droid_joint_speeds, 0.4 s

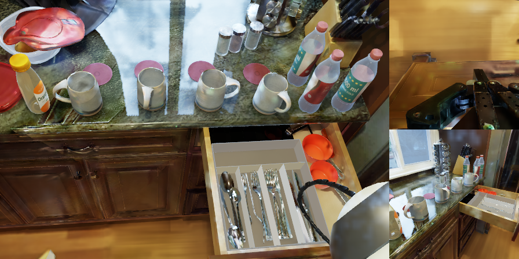R joints -34 -4 -19 -163 15 162 -76, 221 -297 158, 7 1 -100, -14 99 0, 1. Camera -27 197 1091, 54 -4 -84, 7 -99 9

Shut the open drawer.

[0.14, 0.06, 0.01, 0.08, 0.41, 0.01, -0.26, 1.00]
